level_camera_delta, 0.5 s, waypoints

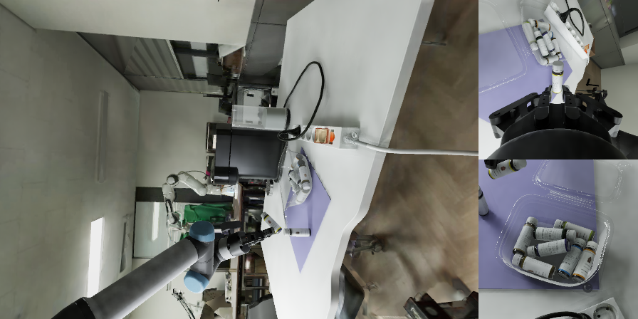R -753 177 108, 67 71 21, 74 -64 -20, 21. Camera 283, -90 9 43, 10 99 0

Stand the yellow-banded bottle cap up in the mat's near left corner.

R437556402592496539479
